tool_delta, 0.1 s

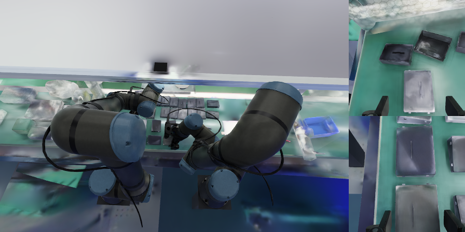R -13 1004 407, -37 92 9, 3 -8 100, 68. L -252 941 518, -58 80 -12, 4 18 98, 75. Camera 1023, 1 87 49, 100 -1 0

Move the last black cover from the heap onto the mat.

R501500497500500500499 L500500500500500500499
